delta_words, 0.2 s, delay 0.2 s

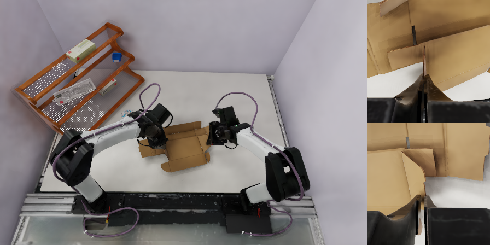R 159 916 457, -37 84 39, 93 31 19, 7. L -48 887 418, 22 94 26, 91 -29 28, 2. Camera 969, 4 85 52, 100 -5 0

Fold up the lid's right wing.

R left 5 down 5 away 31 tipaway 2 tipright 3 close 4 L right 2 up 7 away 1 tipaway 1 cw 1 tipright 1 close 2
